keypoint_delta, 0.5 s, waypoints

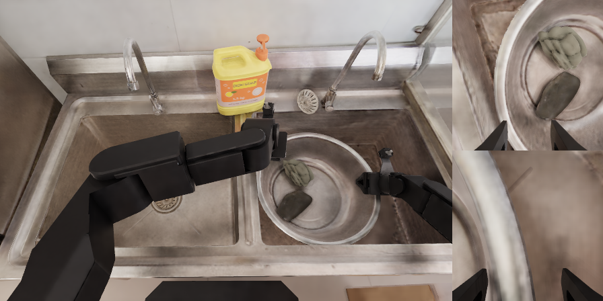R 451 761 313, -11 89 44, 99 11 3, 55. L 107 588 328, 26 94 22, 95 -21 -21, 32. Camera 836, -2 87 50, 100 2 0

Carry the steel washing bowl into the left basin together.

R455476494579532478585481463 L500500500496501501504499499
